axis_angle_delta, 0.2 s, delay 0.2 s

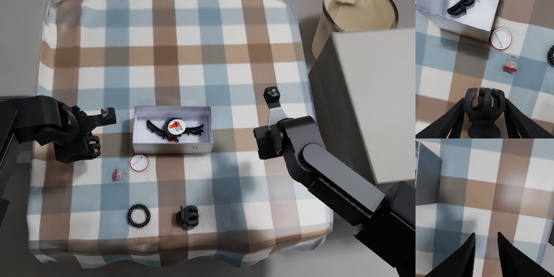R 551 -197 107, 30 5 -95, 17 -98 0, 28. L 567 196 91, 6 -29 -95, -97 -22 1, 47. Camera 224 24 916, 39 -10 -92, -8 -99 7

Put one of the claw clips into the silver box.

right position: 0.0 0.0 0.0; rotation: 0.29 0.71 0.64 0.1; gripper: 2.9
left position: 2.3 -6.8 2.7; rotation: 0.09 0.00 1.00 27.8; gripper: 0.3
